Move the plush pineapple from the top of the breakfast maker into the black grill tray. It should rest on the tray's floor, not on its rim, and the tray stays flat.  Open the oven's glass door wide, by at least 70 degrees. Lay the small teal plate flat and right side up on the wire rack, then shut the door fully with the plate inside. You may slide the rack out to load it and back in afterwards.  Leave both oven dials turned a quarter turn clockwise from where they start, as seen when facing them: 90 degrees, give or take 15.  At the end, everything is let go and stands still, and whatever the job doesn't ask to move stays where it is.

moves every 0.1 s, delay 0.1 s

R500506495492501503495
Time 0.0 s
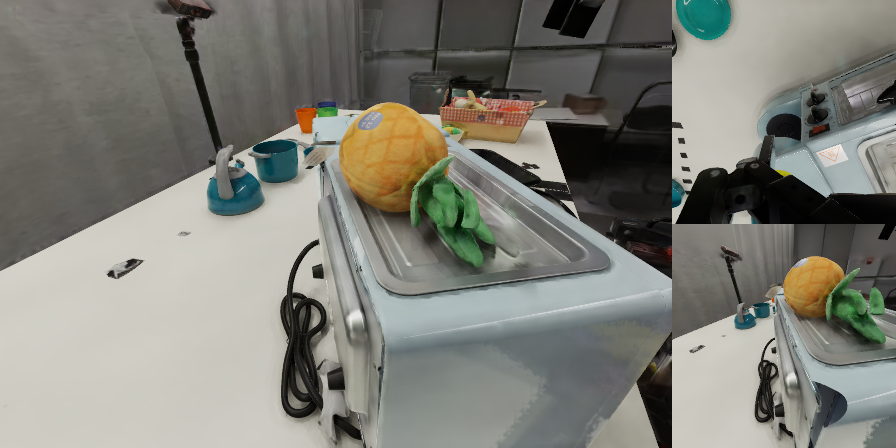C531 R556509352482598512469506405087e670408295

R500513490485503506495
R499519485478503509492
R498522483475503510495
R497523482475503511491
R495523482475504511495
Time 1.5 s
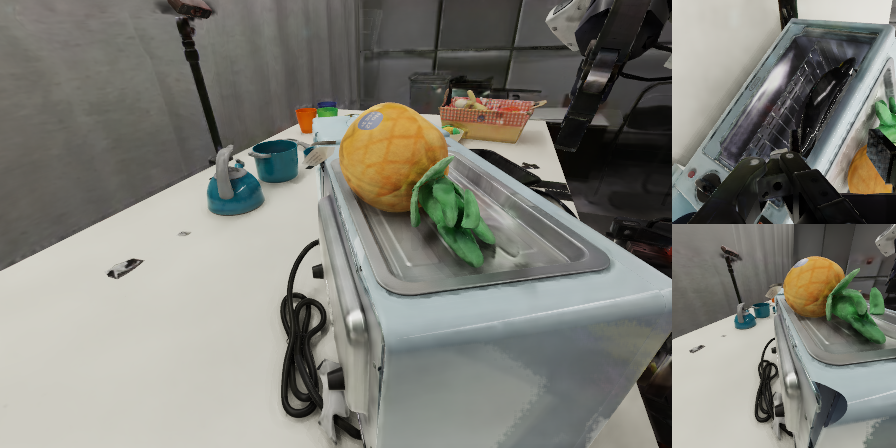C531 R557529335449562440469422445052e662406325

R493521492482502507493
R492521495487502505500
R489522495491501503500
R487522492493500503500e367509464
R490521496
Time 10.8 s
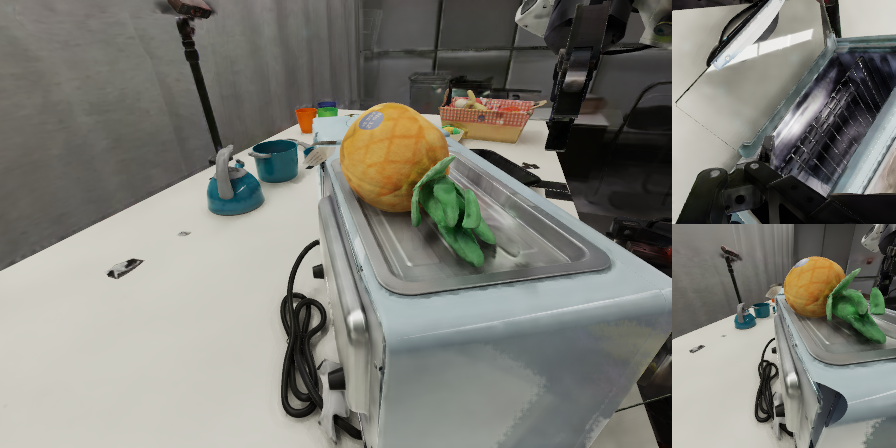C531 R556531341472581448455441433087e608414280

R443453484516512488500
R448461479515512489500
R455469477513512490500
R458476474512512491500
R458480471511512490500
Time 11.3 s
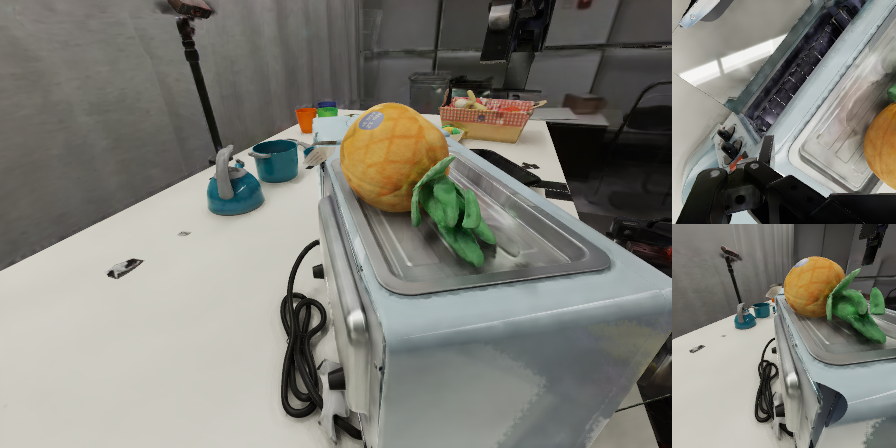C531 R537516337481593470439465429087e610426259

R465485473509511492500
R465486472510511491500
R466486472510511491500
R467486472510511490500e497522484
R476489476507508492500e498516489
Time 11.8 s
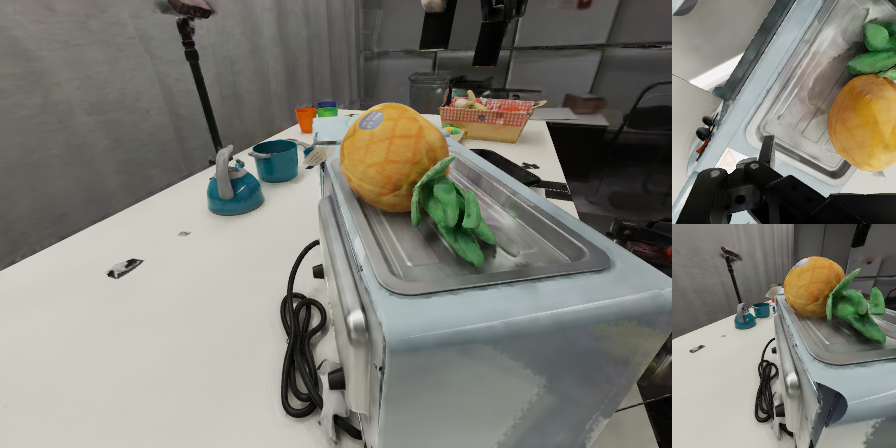C531 R523512330488598485428481434087e610435250

R480490478506507492500
R483490481505507493500
R484490482504507494500
R485491484504506494500
R488493485503505495500
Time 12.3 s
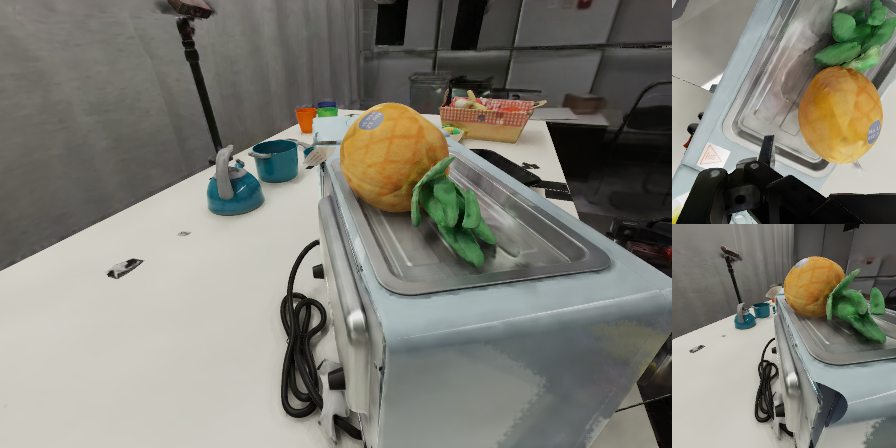C531 R516510324494600494422492438087e609439247

R490494487503505495500
R491494487502504495500
R492494487502504495500
R492494487502504496500
R493494487502504496500
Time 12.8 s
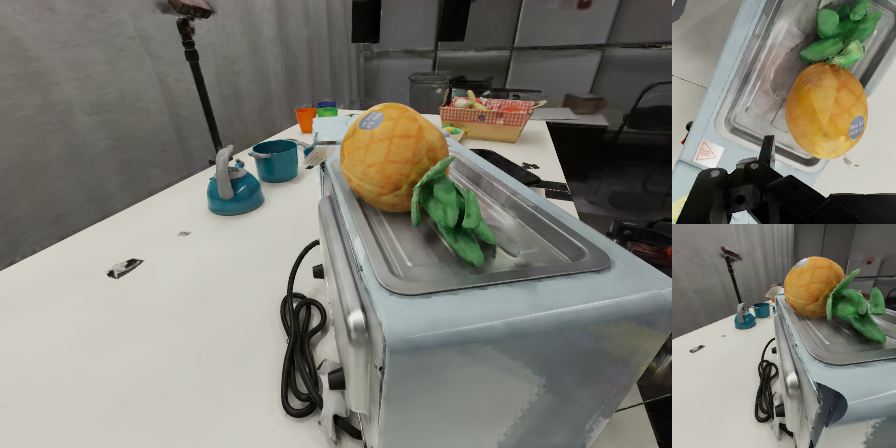C531 R512508322497600499420497441087e607442247

R496495489501503497500
R498496490500502497500
R499497491500502498500
R500497491499502498500
R500497491499502498500
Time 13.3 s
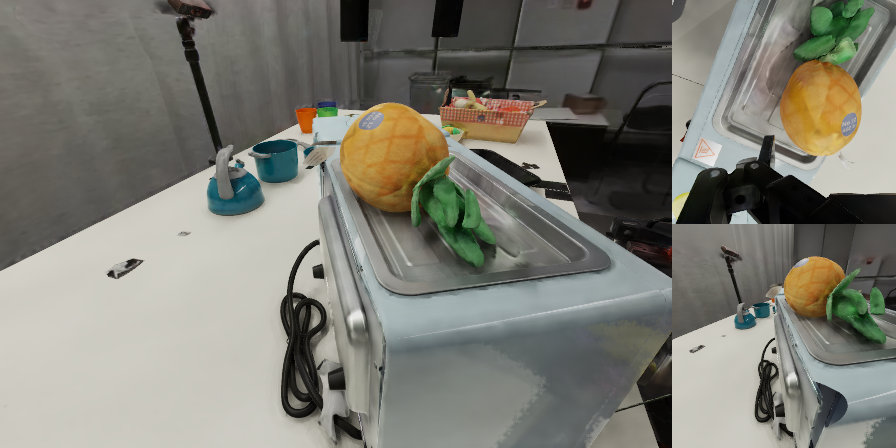C531 R511508321498600501419499442087e606443246

R500497492
R500497495
R500498498
hold
hold
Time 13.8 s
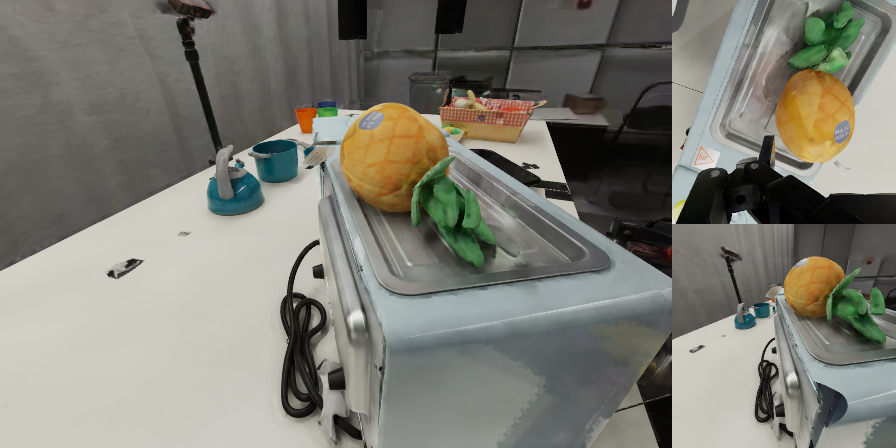C531 R510507319500600500418500443087e606443246

hold
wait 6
R499514503
R497529507500498500500
R496534509
R495541510
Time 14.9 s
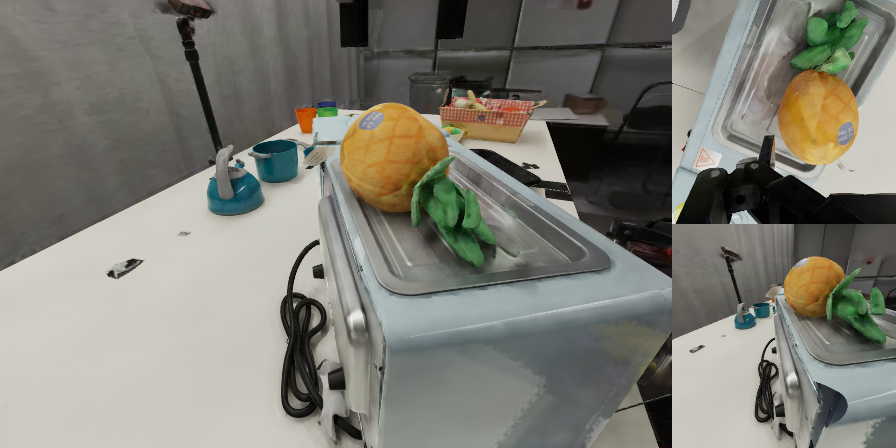C531 R511510319502600500418501443087e605444246

R494541509500498503500
R494538507501498504500e496505499
R494533505501498504500e498504499
R495525503500498504500
R495520502500499504500
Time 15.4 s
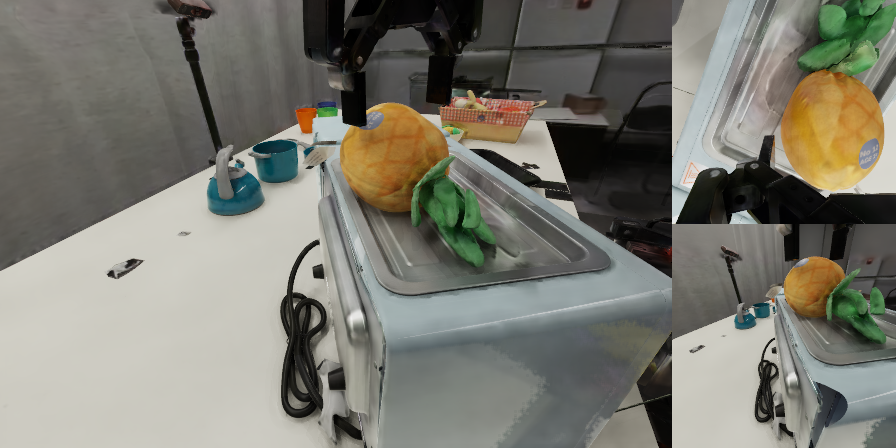C531 R511522321504600501418503442087e602446246

R494518503500499504500
R494518504500499505500
R494518504500499504500
R495518504500499504500
R495517504500499504500
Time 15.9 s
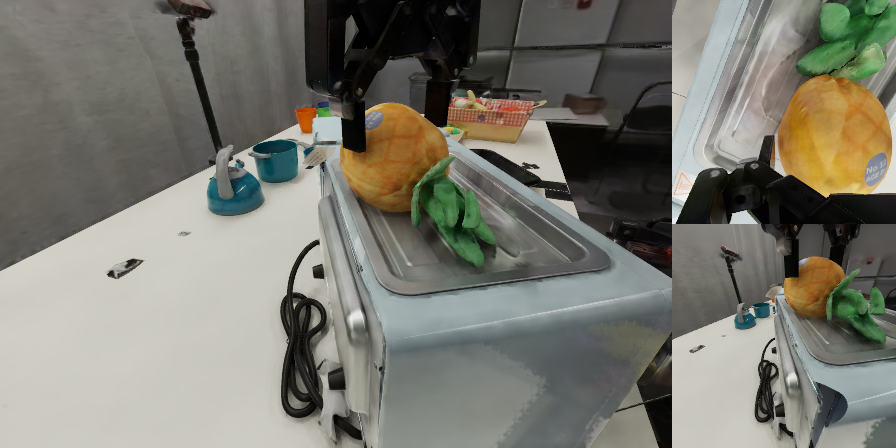C531 R511526321504600500418503442087e602447246

R495517504500499504500
R495514504500499504500
R495511504500499504500
R495509504500499505500
R495508504500499505500
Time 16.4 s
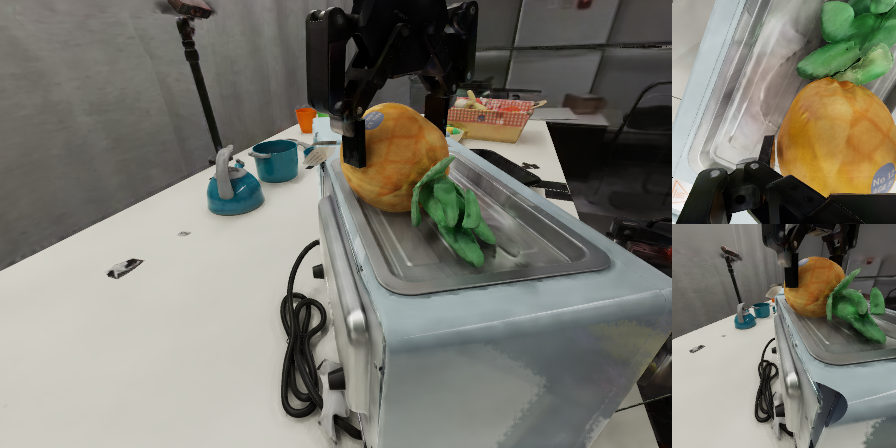C531 R510529321504600500418503442087e601447246

R497507504500499503500
R499505502
R499502500
hold
hold
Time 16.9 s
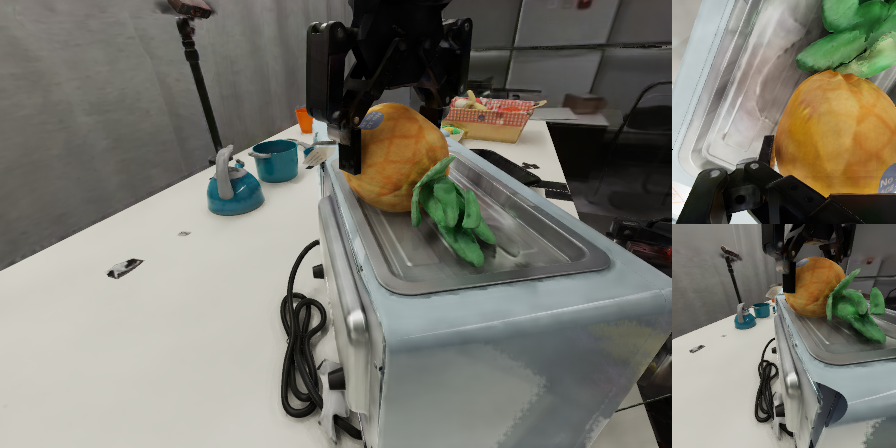C531 R510531322500600500419500442087e601448246

hold
hold
R500499499500500500460
R500499499500500500460
R500499499500500500460
R500499499500500500460
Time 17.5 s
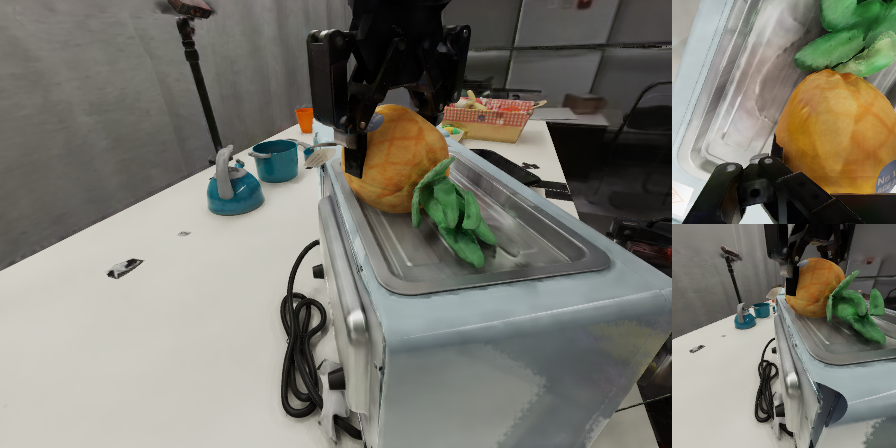C531 R509531322500600500419500442070e601448246

R500499499500500500460
R500499499500500500460
R500499499500500500460
R500499500500500500460
R500499500500500500460
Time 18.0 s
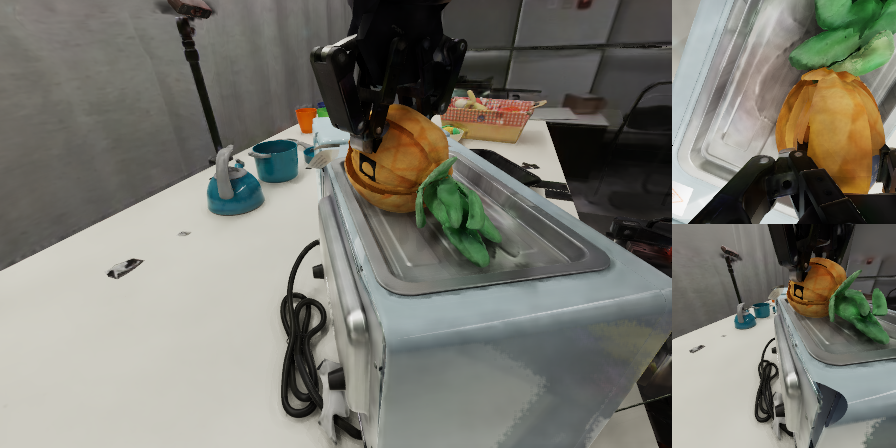C531 R509531322500600500419500441043e601448246

R500499500500500500460
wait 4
R501485501
R501470502
R508453511
R516443518
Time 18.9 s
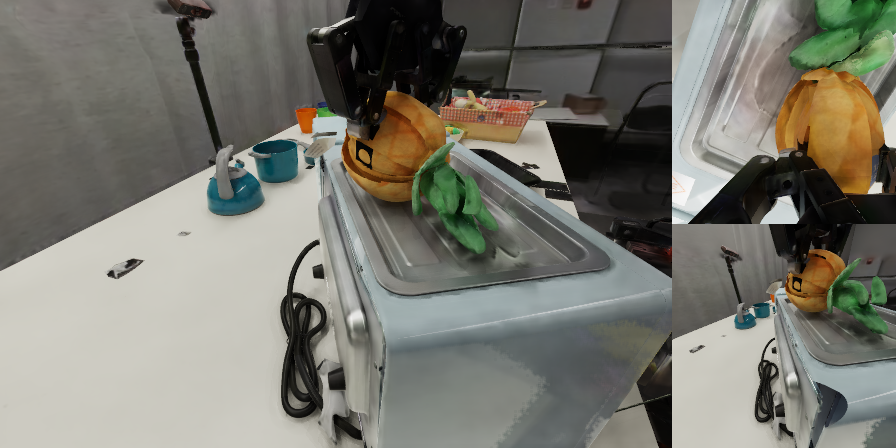C531 R509527323498600501419499442042e602447246

R523454527499502497490e506472515
R527470533498502497490e502471518
R530484535496503497490
R525495525496502497490
R525499528496502497490
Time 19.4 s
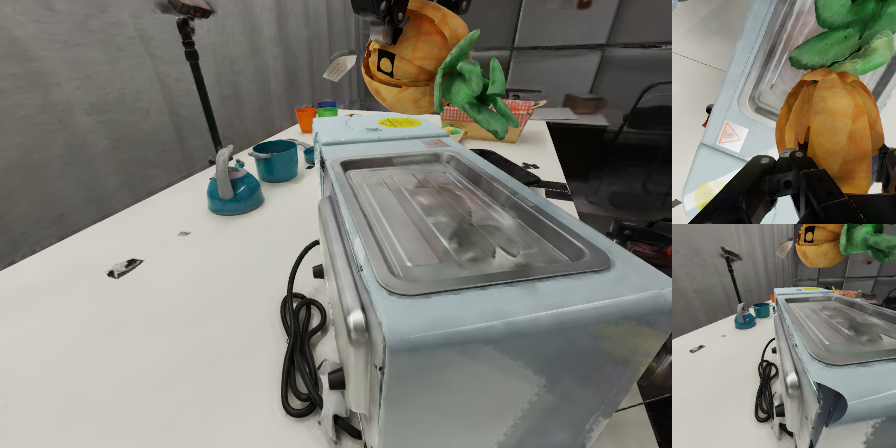C531 R515512334497600503417500444042e603442249

R526501531497502497490
R529502537498502497490
R524501531498501498490
R525501533498502498490e497479520
R525501535e497477522
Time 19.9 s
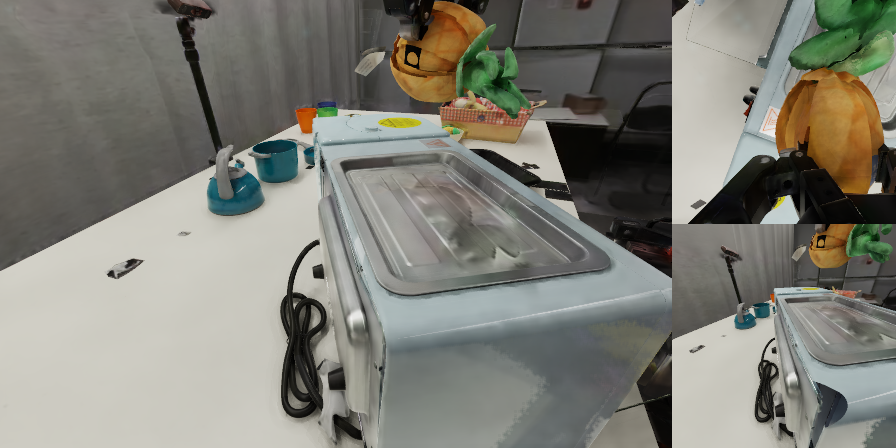C531 R522512345499600502415500447042e600440252

R527502539498502499490
R522501530498502499490
R523502532498502499490
R524502534498502499490
R527503539
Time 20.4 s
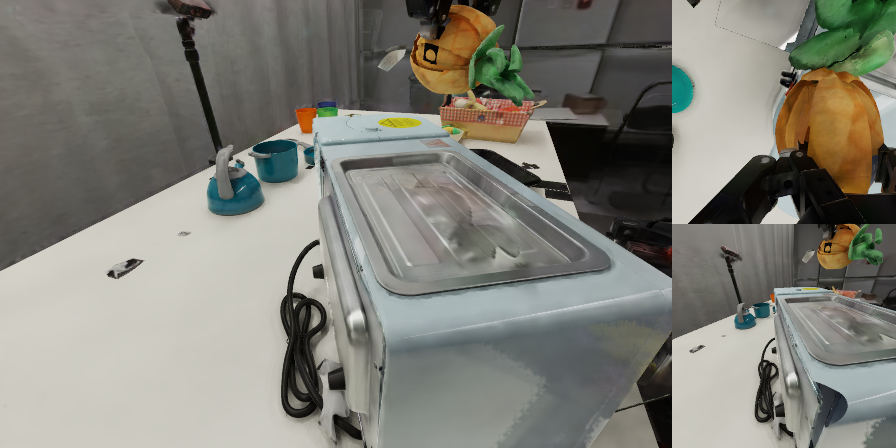C531 R530513358499600502413500450041e597436257

R522503532498501499490
R523504533498502499490
R523506535
R526508539499502499490e495477532
R521508531e498478529
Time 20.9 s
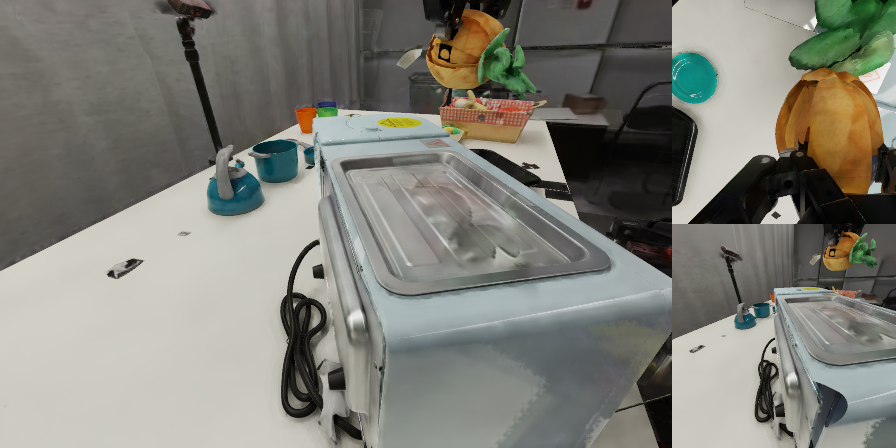C531 R538513371499600502411500453041e593434263

R521511531498502499490
R521513532497501499490
R523515537498502499490
R519513530
R519515531
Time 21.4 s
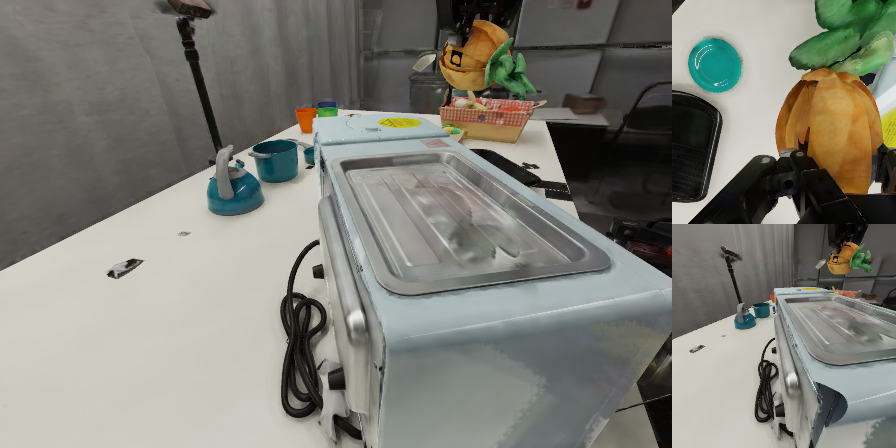C531 R546517383499600502410500457041e589430272

R519517532498501499490
R521519536
R517515529
R516516530498501499490e498484539
R514517532e499484542
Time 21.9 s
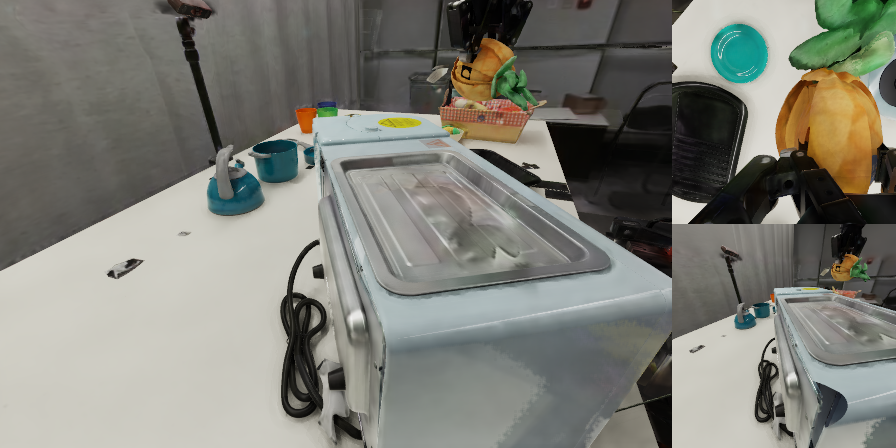C531 R554523395500600502408501460041e585429281

R515519536498501500490
R511515529
R513515531498500501490
R513516532498500501490
R514519535499501501490
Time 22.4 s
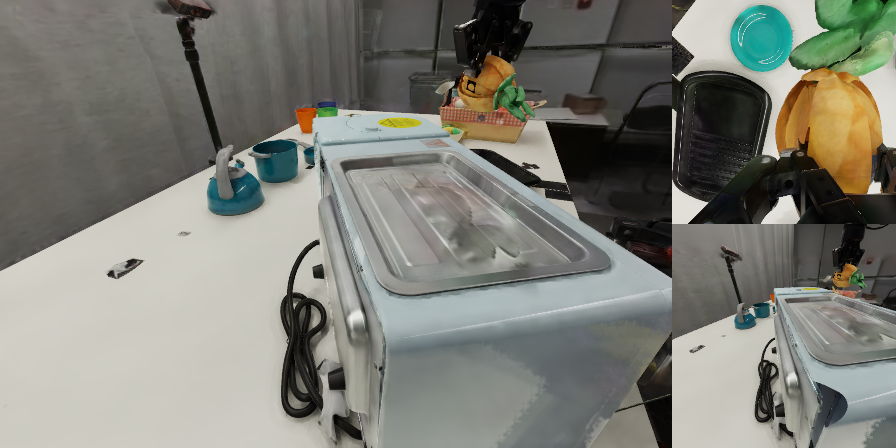C531 R561529406501600501407501463041e582428292

R510515529
R510516531e501494541
R509517533499501502490e502495543
R510519535499501503490
R508514529498501503490
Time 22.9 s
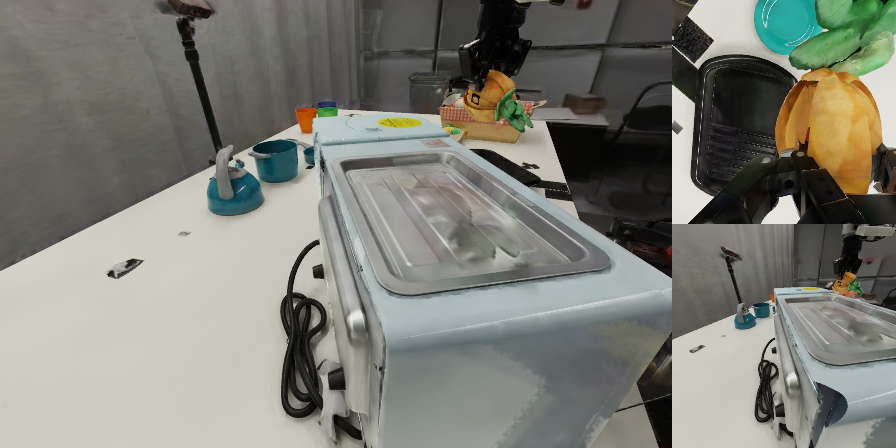C531 R568537417503600501406503465040e579429304

R506512527499501503490
R502509524499500503490
R500509522500500503490
R500508520500500503490
R500507518500500503490
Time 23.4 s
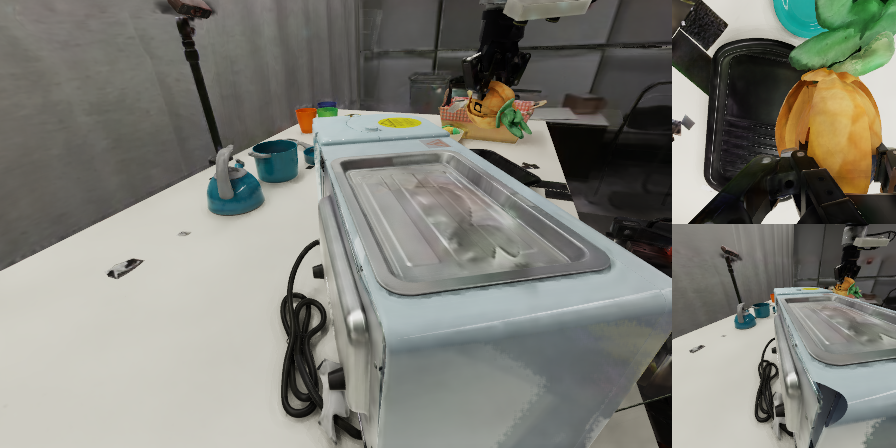C531 R573542425503600500406502467040e577430315

R500506516
R499505515
R499505514
R499505514
R500506514501500501490
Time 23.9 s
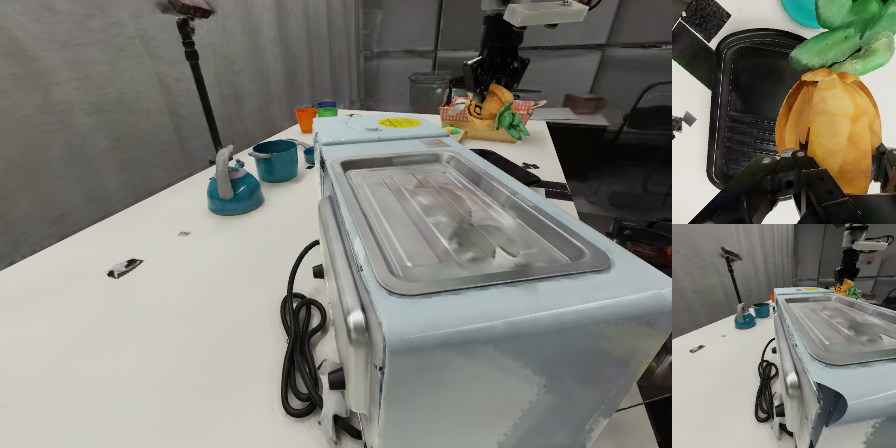C531 R575544429501600499405501468040e577431319

R499505512
R498504510
R497502509
R497502508e502500507
R498501507
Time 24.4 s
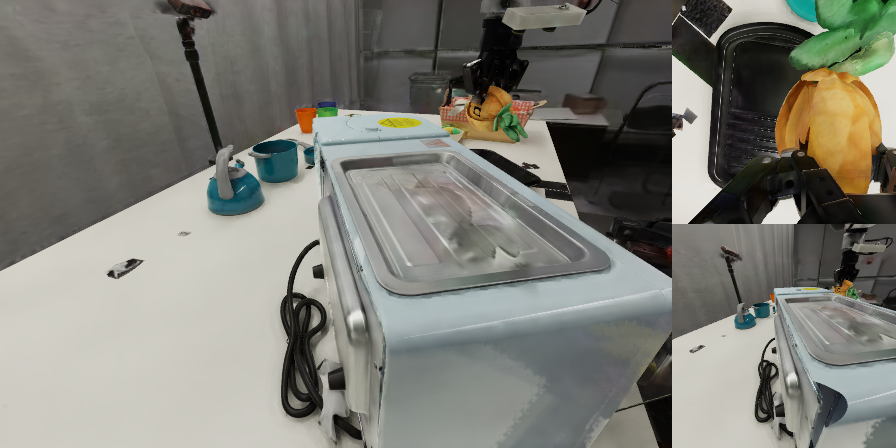C531 R575545431501600500405501468040e577432321

R499501504
hold
hold
hold
R499499498
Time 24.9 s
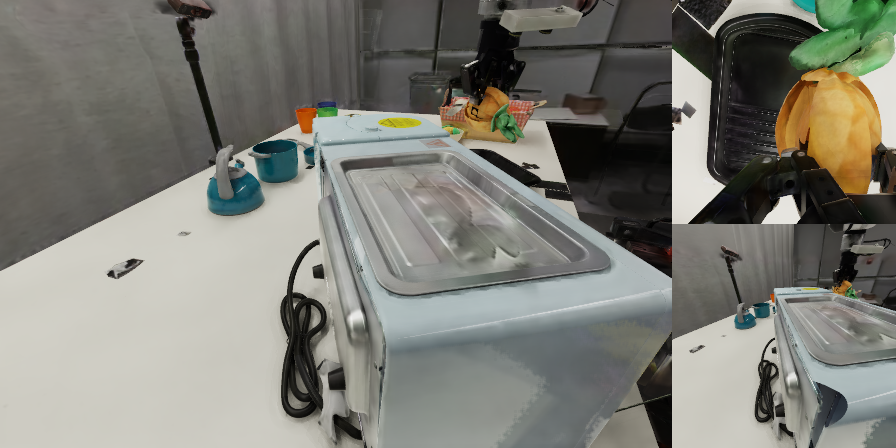C531 R575546433500600501405501468039e577432323

R500499498
R500499498
R500499498
R500499498
R500499498
R500499498
R507506509
R513514521
R517519527
R520523534
R521526538500501500490
R518527537
R516535534e495530538
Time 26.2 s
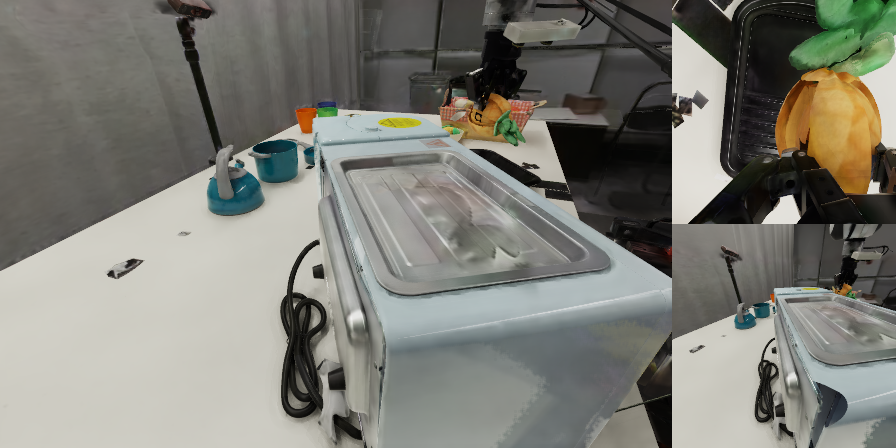C531 R581551441499600500405499468039e578435333

R514542531e495534537
R510540524
R507541518
R505539513
R503537509
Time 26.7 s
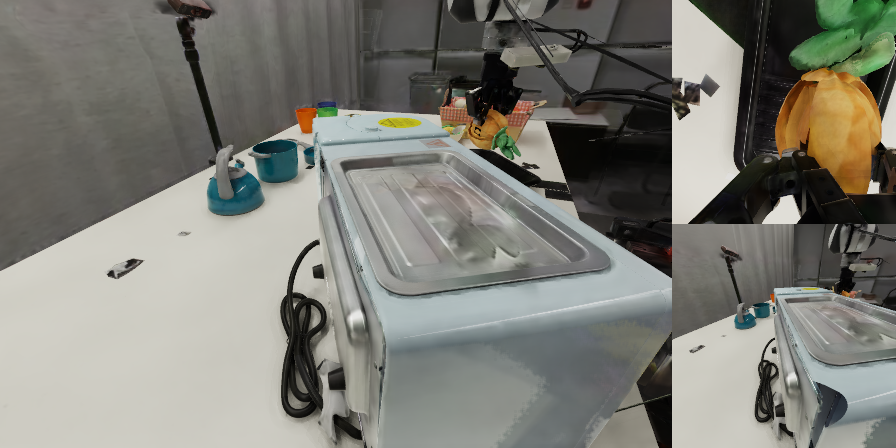C531 R585562449499600500405499468039e578441343

R503533508
R503526507
R504523506
R504520505
R504520504
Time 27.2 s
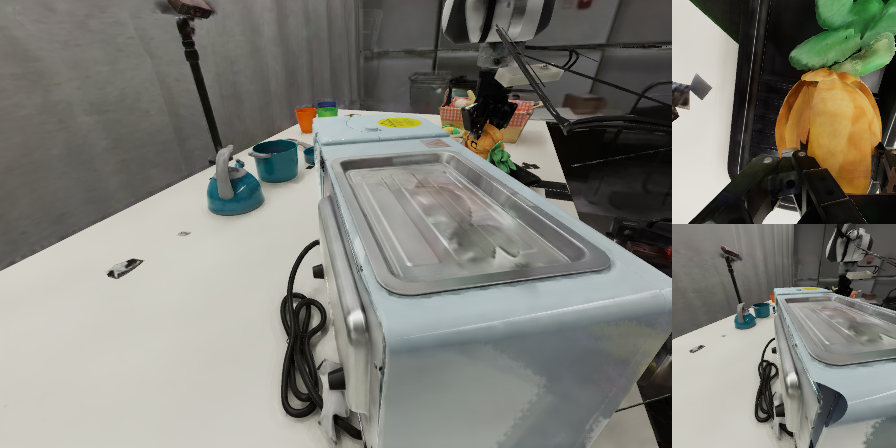C531 R585570450500600500405500468039e577447346

R504520504
R504520504
R504521504
R504519504
R504516504
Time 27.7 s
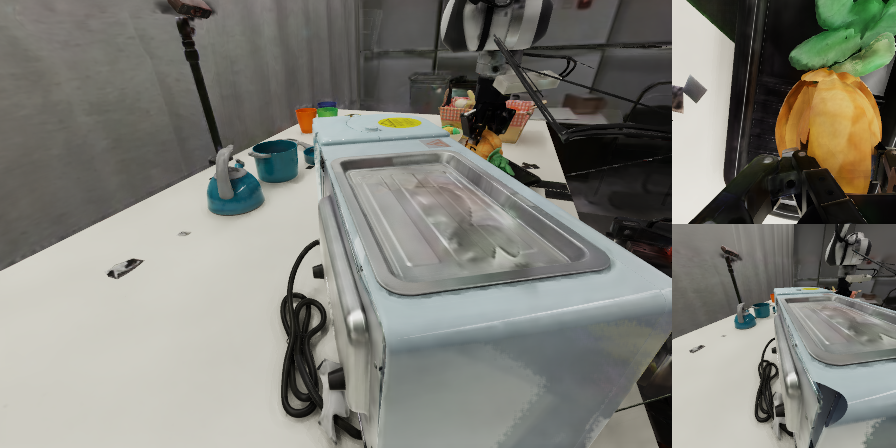C531 R585573451500600500405500468039e576449348

R504513503
R504511503
R504511503e500508506
R504510503
R503507502
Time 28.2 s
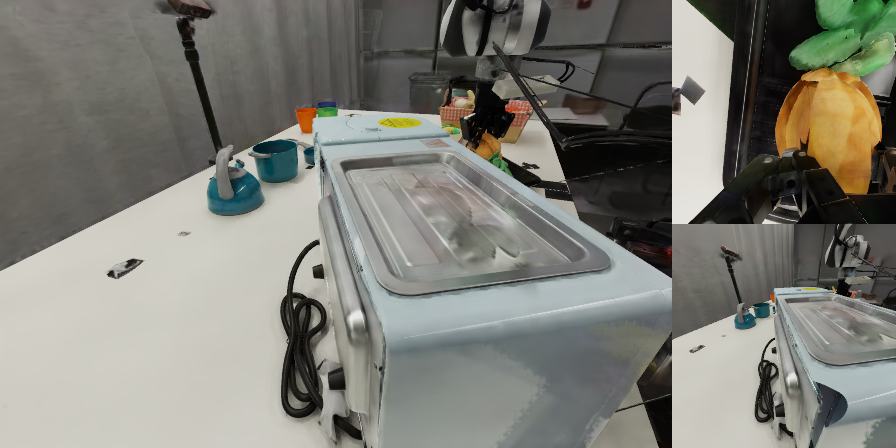C531 R585575451500600500405500468038e576450348

R501503501
hold
R498499500
R499498499
hold
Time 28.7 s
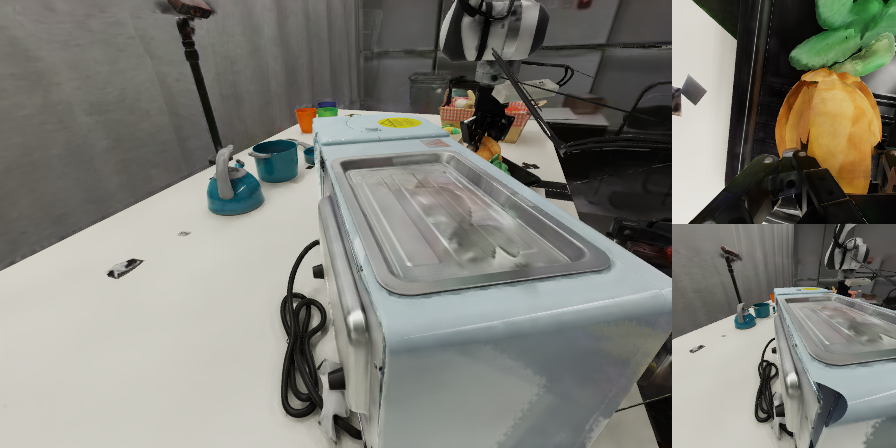C531 R586577452500600500405500468038e576452350

R500499498
R500499498
R500499498
R500499498
R500499498
R500499498
R500499498499501500540
R500499498499501500540
R500499498499501500540
R500499498499501500540
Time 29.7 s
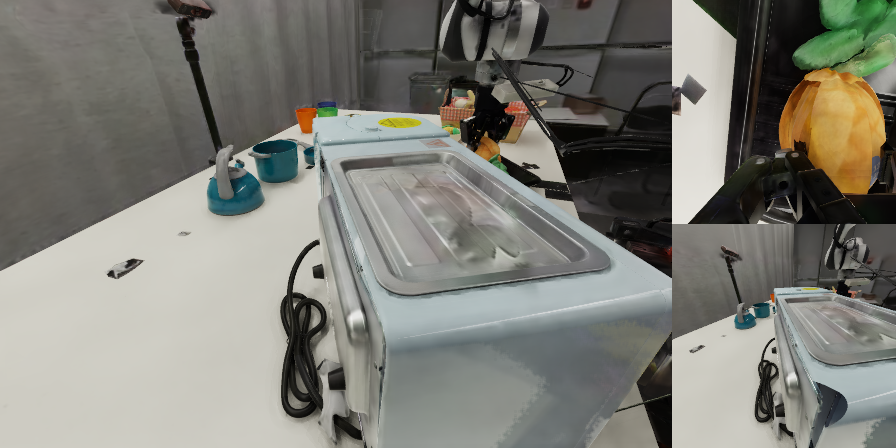C531 R586577452500600500405500468051e576452350

R500499498499501500532
R500499498499501500523
R500499498499501500514
R500499498499500500505
R500499498
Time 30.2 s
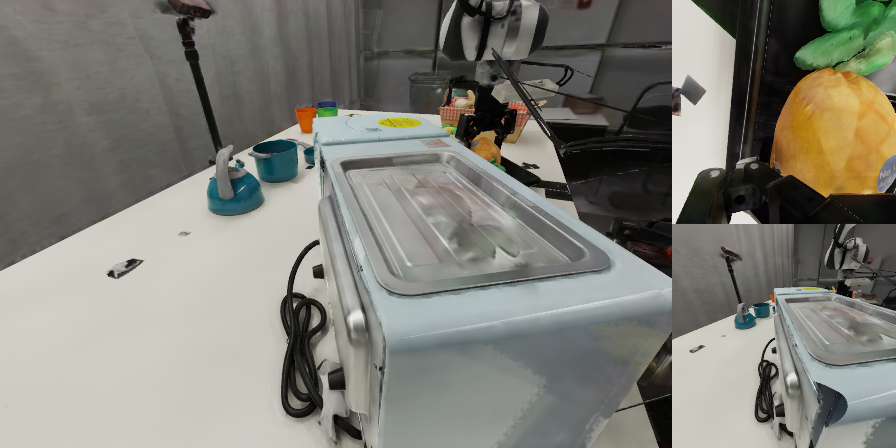C531 R586577452500600500405500469087e576452350

R500499498
R500499498
hold
hold
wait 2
R501478500
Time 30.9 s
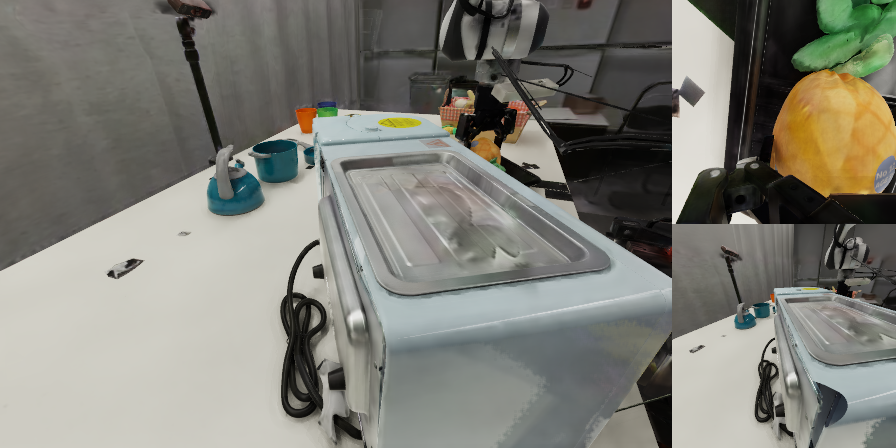C531 R585577451500600500405500468087e576451349

R501458500
R502439496500500502500
R501429490499500504500
R505444474497499510493e527445479
R508463461496499514493e534445483
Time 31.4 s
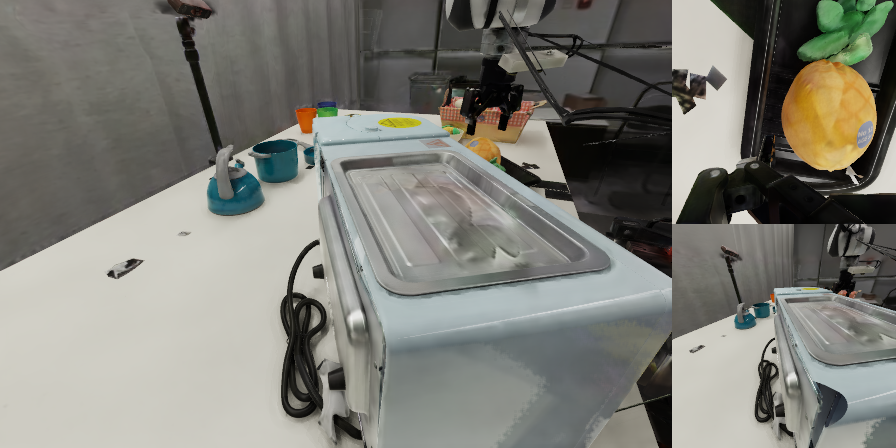C531 R587561452500600499405499468086e579443346

R510480457495498515495
R512490452495496517494
R512494452495495518493
R509495457496495518495
R508495459496496520494
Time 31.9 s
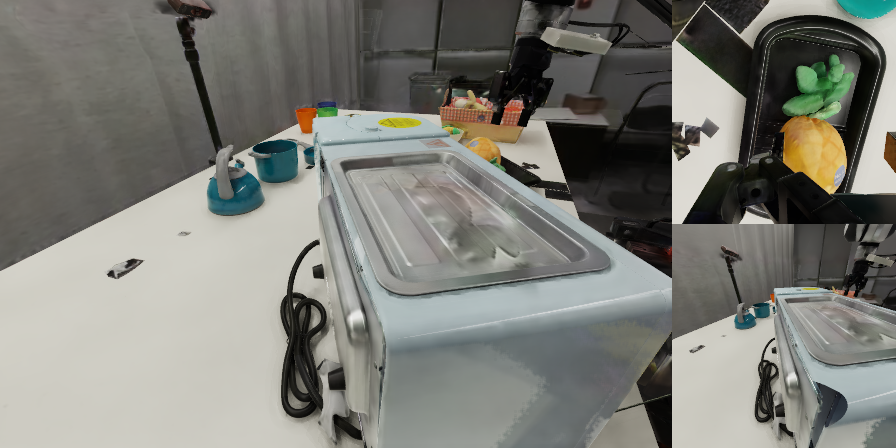C531 R592555436484598490407481467074e590427342

R508495460497497521494
R507495465497497520500
R508501466498498520490
R507506467498498520490
R507511470499499518492
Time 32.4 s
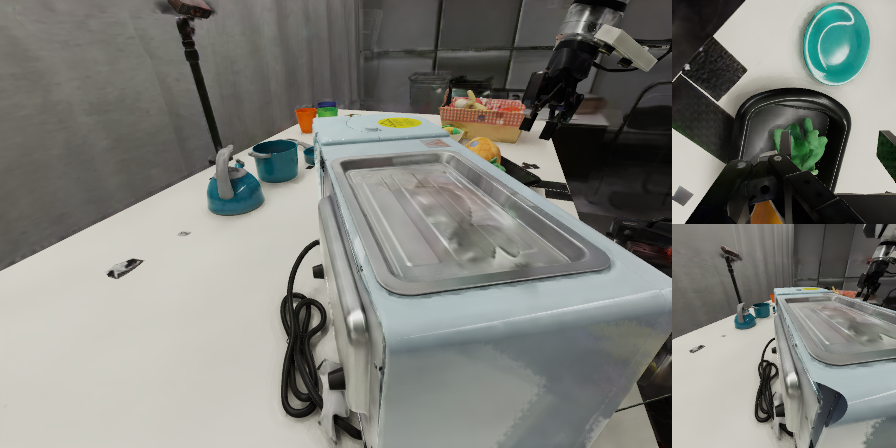C531 R597555419464591479415459466061e601419342

R505509482500499513500e516497510
R504511489501500511487e510501512
R502512494502500509487
R502513496502500509490
R503514498502501507500
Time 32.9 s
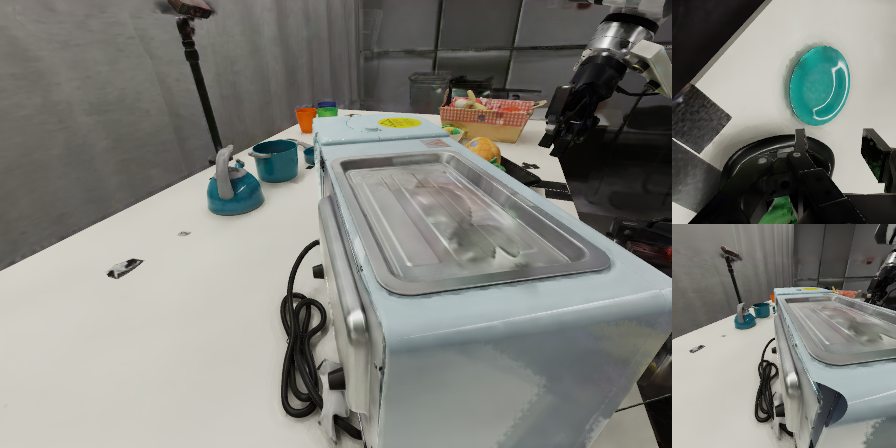C531 R600559408452583473423445467044e606418346

R504514500502501506500
R505514503503501504500
R506515504503501503500
R506515505503501503500
R506515505502501503500
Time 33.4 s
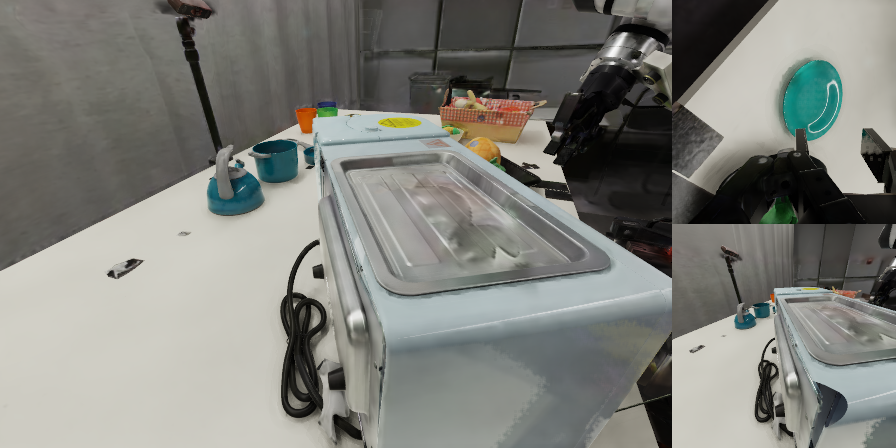C531 R600561404446580472427439467044e607419348

R507516505502501502500
R507514508503501501500
R506512510503501501500
R505510511503502500500
R504509512503502500500
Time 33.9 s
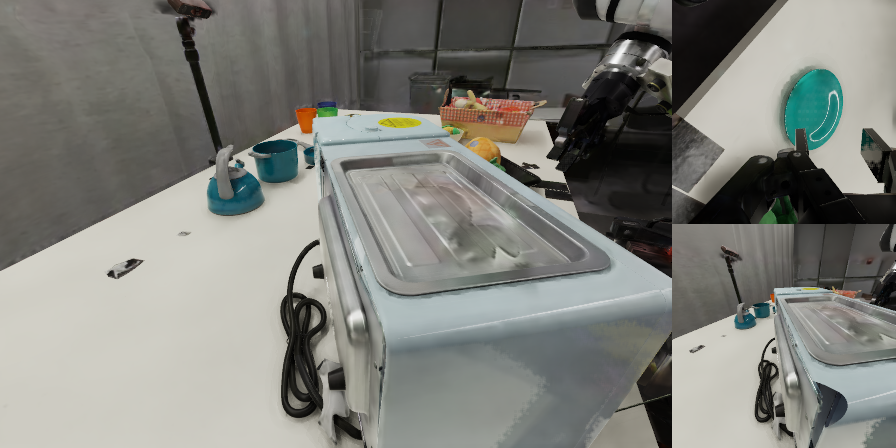C531 R601563402445578471429437467044e607420350

R504509512503502500500
R505509512503502500500
R505509511503501500500
R504507509
R502504507
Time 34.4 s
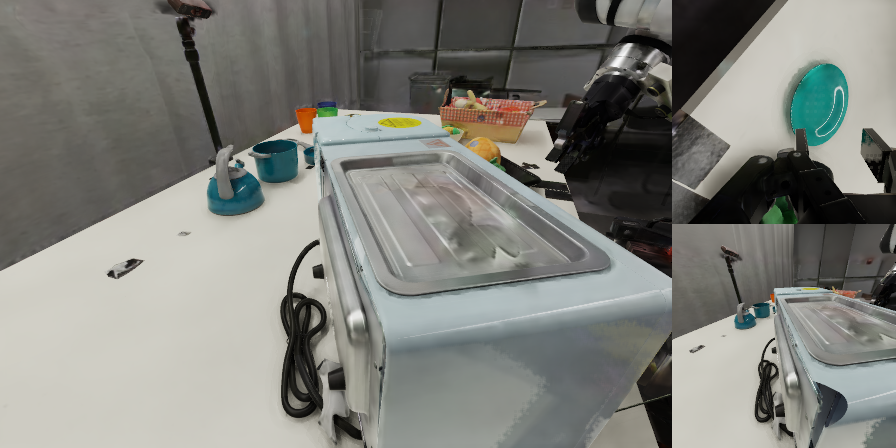C531 R601564403444578473429438467044e606421351

R500501504
R499499502
R498498500
R499498499
R499499499
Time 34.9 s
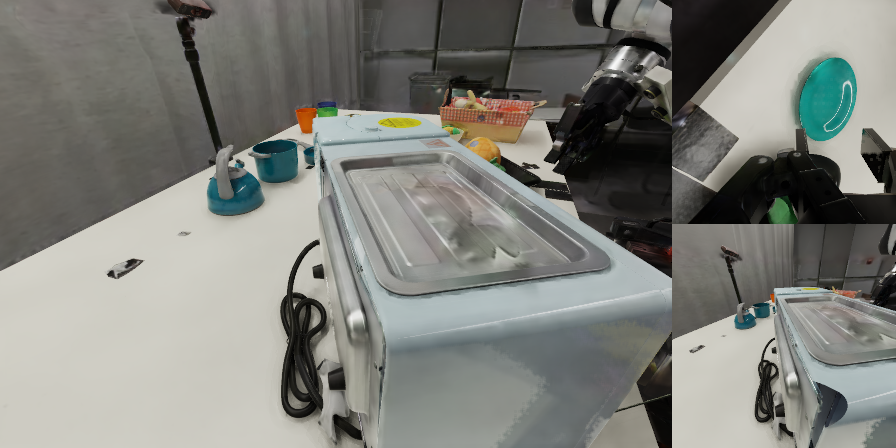C531 R602566405444579474429438466044e604423352

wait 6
R494512497500500500489
R489525494500501500489
R486537492500500499480
R489543492500499498488
R495541494500499496490
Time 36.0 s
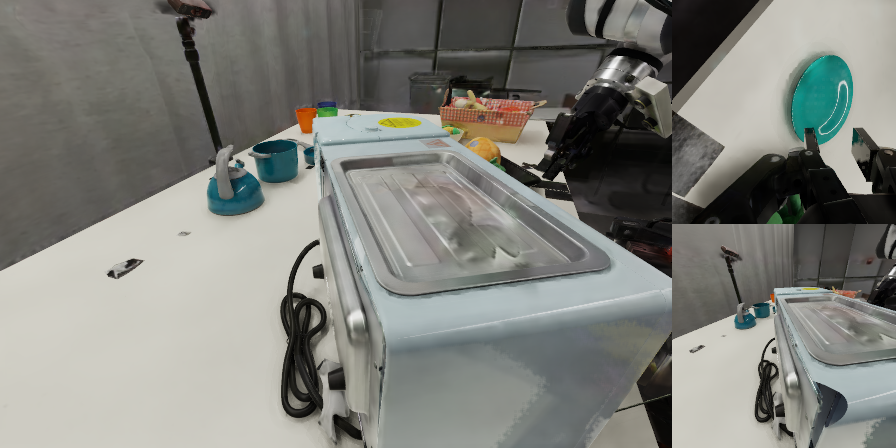C531 R597570403441577474430436468026e603425354

R500534499501499496500
R502528503502499496500
R503521505502499497500
R504517505502499497500
R504514505502499497500
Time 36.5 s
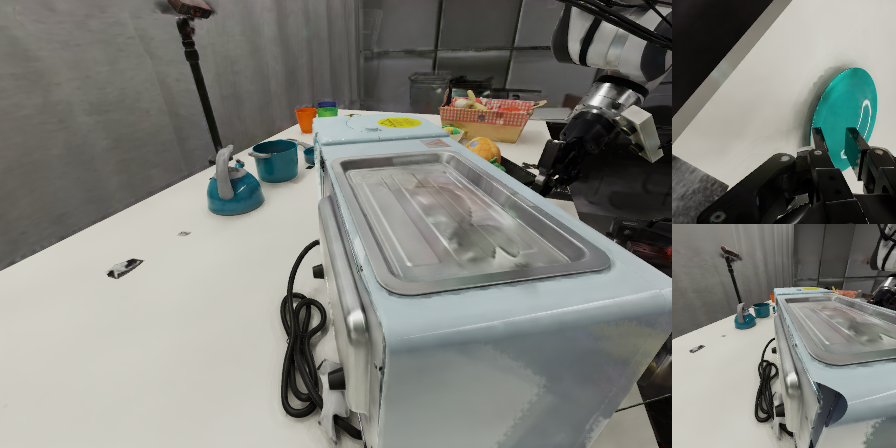C531 R594579401442577473430436468021e598432357

R504512504502500497500
R502511503502500497500
R501511503502499497500
R500510501501499497500
R498510501501499497500
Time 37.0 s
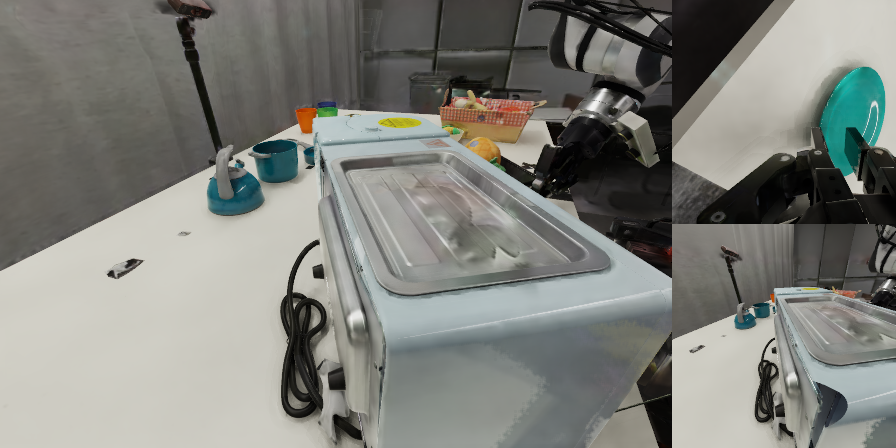C531 R593581401442577473430436468021e597433358

R499509501502499496500
R498508501502500496500
R497507500502500496500e498499498
R498506499501499496500
R499505499501499496500
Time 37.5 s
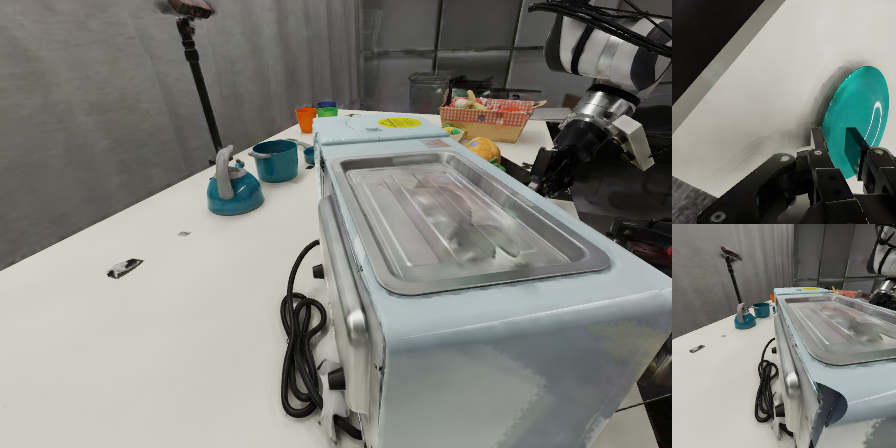C531 R591583400442577473430436468021e596434358

R501503501501500497500
R502503501501500497500
R502503501501500497500
R502503501501500497500
R502503501501500497500
R502503501501500497500
R503503500
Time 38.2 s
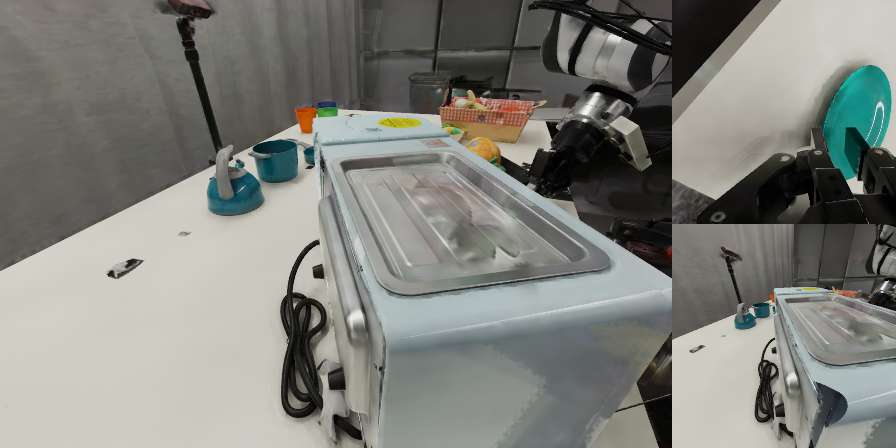C531 R590583400443577474430437467021e596434358

R503503499
R503503498
R503503498
R503503498
R503503498
R503503498500500498478
R503503498500500498478
